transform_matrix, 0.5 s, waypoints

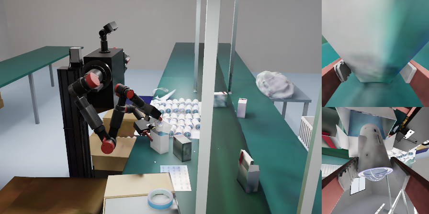R 327 -145 209, 40 63 -67, -79 60 9, 50. L 316 -105 60, 60 -72 -35, -77 -64 0, 57. Camera 530 -1771 871, -10 93 -34, 99 11 0
right matrix: -0.464 -0.792 0.397 0.327 -0.494 0.603 0.626 -0.145 -0.736 0.094 -0.671 0.209; gripper: 0.050
left matrix: 0.221 -0.771 0.597 0.316 -0.265 -0.637 -0.724 -0.105 0.938 0.002 -0.345 0.060; gripper: 0.057

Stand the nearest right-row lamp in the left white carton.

right matrix: -0.481 -0.791 0.379 0.324 -0.512 0.604 0.611 -0.147 -0.712 0.100 -0.695 0.191; gripper: 0.010
left matrix: 0.221 -0.771 0.597 0.316 -0.266 -0.637 -0.724 -0.105 0.938 0.001 -0.346 0.060; gripper: 0.054
